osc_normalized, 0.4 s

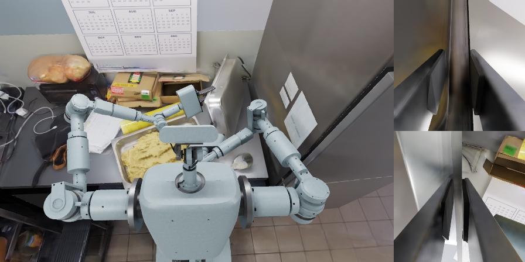R 446 -115 283, 93 -30 -23, 20 90 -38, 9. L 585 -114 384, 44 -89 12, 33 28 90, 22. Camera -198 -9 1271, 52 -2 -85, -2 -100 1

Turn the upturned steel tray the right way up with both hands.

[0.011, 0.043, 0.012, 0.245, -0.107, -0.077, 1.00, -0.038, -0.109, 0.060, 0.258, -0.106, -0.079, 1.00]
